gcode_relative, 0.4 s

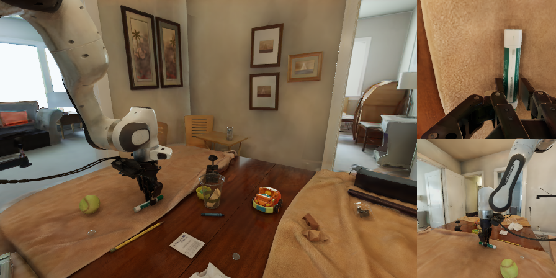R 472 201 24, 0 0 -100, -14 99 0, 25. Camera 192 -445 445, 64 72 -27, 75 -66 -1

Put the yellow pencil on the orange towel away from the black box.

G91 G1 X-8.5 Y-23.3 Z42.4 A-0.6 B3.9 C-0.8 S30.6
